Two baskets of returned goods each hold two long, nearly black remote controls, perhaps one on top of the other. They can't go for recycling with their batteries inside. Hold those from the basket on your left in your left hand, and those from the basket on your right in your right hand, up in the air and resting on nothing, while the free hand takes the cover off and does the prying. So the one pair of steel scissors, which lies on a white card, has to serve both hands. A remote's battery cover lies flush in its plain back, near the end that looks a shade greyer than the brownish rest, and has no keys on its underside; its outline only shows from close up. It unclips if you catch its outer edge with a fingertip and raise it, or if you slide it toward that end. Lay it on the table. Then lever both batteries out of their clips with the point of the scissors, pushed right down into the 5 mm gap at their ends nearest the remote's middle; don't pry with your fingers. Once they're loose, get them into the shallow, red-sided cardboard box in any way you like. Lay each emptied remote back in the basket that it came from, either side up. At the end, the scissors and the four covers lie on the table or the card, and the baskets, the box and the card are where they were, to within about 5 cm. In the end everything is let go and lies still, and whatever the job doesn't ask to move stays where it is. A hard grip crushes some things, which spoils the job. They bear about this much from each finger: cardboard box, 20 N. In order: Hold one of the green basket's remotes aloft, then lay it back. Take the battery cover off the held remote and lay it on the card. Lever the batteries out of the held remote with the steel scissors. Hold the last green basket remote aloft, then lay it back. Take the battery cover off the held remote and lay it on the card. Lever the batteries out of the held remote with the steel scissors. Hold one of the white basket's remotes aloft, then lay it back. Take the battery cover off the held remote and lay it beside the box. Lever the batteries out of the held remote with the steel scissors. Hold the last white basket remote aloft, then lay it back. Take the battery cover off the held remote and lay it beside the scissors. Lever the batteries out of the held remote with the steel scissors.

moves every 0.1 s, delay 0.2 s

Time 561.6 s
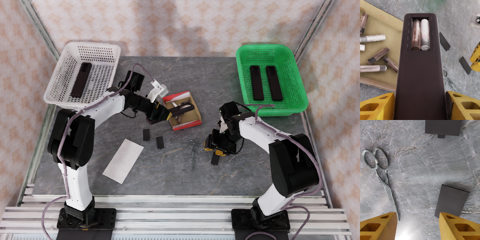C561 R531734346462592496591537482036 L493720379578563505546449427047

R493494499504502479500
R496497500504503480500
R496494502505503482500
R491491506507501483500
R493491505507502487500
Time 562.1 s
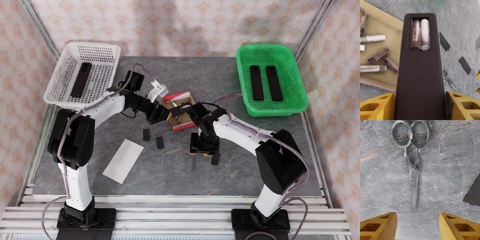C561 R519732342487599493599512495036 L493719379578562505546449427047

R502495507506504491500
R507499509506506493500
R505501510506505495500
R504501510506505496500
R503501511507505497500
